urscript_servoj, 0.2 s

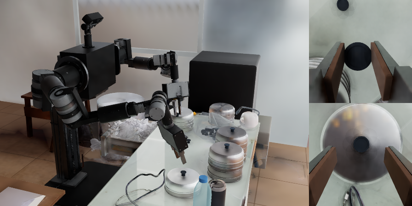R joints -7 49 27 -55 84 88 -33, 692 -509 148, 24 24 -94, 71 -71 -1, 44. L joints -4 109 146 57 111 106 -30, 543 -39 152, 16 -19 -97, -67 -74 4, 23. Camera 1021 -1742 852, -32 88 -34, 94 34 0
servoj([-0.1176, 0.8614, 0.4648, -0.9638, 1.4615, 1.5426, -0.5717]) # right
rq_move(105) # right
servoj([-0.0701, 1.8949, 2.5528, 1.0003, 1.9418, 1.8419, -0.5167]) # left
rq_move(177) # left

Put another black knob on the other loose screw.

rq_move(103) # right
servoj([-0.0765, 1.8948, 2.5690, 1.0061, 1.9329, 1.8775, -0.6914]) # left
rq_move(255) # left
